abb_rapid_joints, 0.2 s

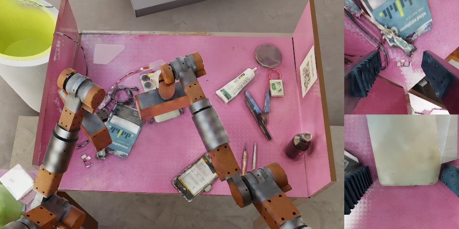R joints 154 -115 -96 -32 -5 95 5, 553 8 13, 7 3 -100, 34 -94 0, 88. L joints -121 -107 116 -98 -5 136 18, 453 197 86, -8 -3 -100, -79 -61 9, 51. Camera 73 -18 1166, 38 1 -92, 2 -100 0
T_ROB_R: MoveAbsJ [154.3,-114.9,-96.3,-31.9,-5.1,94.6,4.6], vmax, fine, tool0;
T_ROB_R: g_MoveTo 87.8;
T_ROB_L: MoveAbsJ [-120.6,-106.8,115.6,-98.0,-5.5,135.8,18.4], vmax, fine, tool0;
T_ROB_L: g_MoveTo 51.2;

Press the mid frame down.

T_ROB_R: MoveAbsJ [154.6,-114.9,-96.2,-31.5,-5.1,94.9,4.2], vmax, fine, tool0;
T_ROB_R: g_MoveTo 87.7;
T_ROB_L: g_MoveTo 52.2;
